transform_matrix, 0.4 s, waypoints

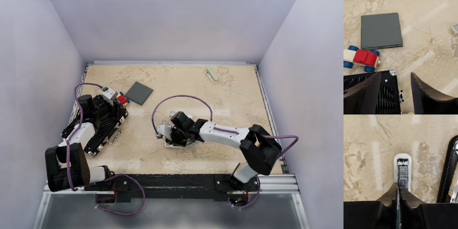R 183 -12 54, 1 55 -83, 100 -3 0, 1. L 356 261 131, 73 -56 -39, -61 -79 1, 49. Camera -135 4 957, 47 0 -88, 0 -100 0
right matrix: 0.025 1.000 0.013 0.183 0.833 -0.028 0.553 -0.012 0.553 -0.003 -0.833 0.054; gripper: 0.001
left matrix: 0.318 -0.610 0.726 0.356 -0.230 -0.793 -0.565 0.261 0.920 0.012 -0.393 0.131; gripper: 0.049

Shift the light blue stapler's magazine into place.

right matrix: 0.018 1.000 0.017 0.184 0.832 -0.024 0.555 -0.011 0.555 0.004 -0.832 0.057; gripper: 0.000
left matrix: 0.317 -0.611 0.726 0.357 -0.231 -0.792 -0.566 0.261 0.920 0.011 -0.392 0.131
